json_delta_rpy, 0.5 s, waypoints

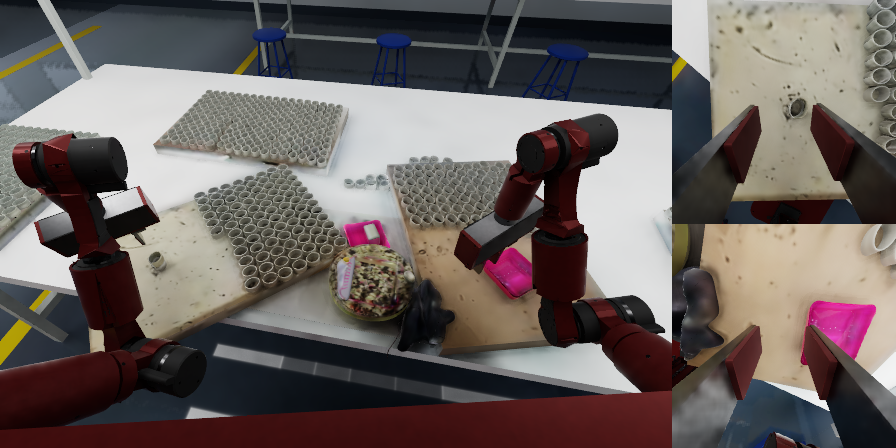R 459 -329 131, 6 -12 -99, 45 -88 14, 35. L 529 407 151, 31 16 -94, 49 -87 1, 41. Base. Head -3 48. Camera 94 -3 673, 67 -4 -75, -5 -100 0

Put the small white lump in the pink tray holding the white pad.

{"right": {"position": {"x": 17.3, "y": 138.8, "z": -37.4}, "rotation": {"roll": 7.0, "pitch": 3.9, "yaw": 5.0}, "grip": 0.38}, "left": {"rotation": {"roll": 0.0, "pitch": 0.0, "yaw": -0.1}}, "base": {"forward": 0.0, "left": -0.1, "turn_left": 0.0}, "head": {"pan": 0.1, "tilt": -0.1}}
